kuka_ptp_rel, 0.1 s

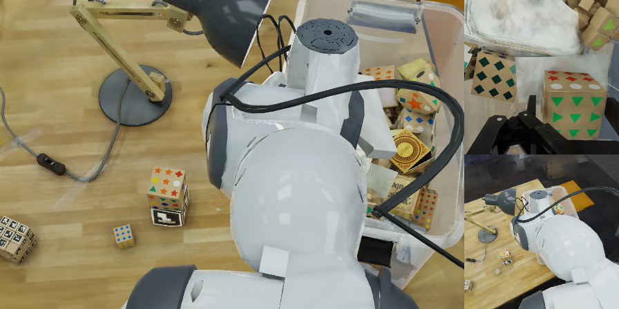R joints -15 6 -20 -131 2 133 -110, 411 -292 232, -7 2 -100, -95 29 7, 75. Camera 1 22 1237, 44 -21 -87, -42 -91 0

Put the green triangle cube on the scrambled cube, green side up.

PTP_REL {A1 0.04, A2 -0.09, A3 -0.02, A4 -0.11, A5 -0.01, A6 0.09, A7 0.05}
GRIP(35.2)
